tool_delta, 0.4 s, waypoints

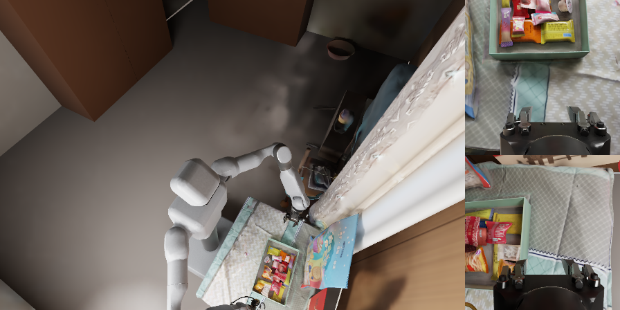R 151 1733 39, 40 91 13, -32 26 -91, 55. L 388 1728 528, -10 98 -17, -92 -2 40, 56. Camera 1858, 0 84 54, 100 0 0

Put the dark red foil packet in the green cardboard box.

R479561473500500500501 L500500500500500500501
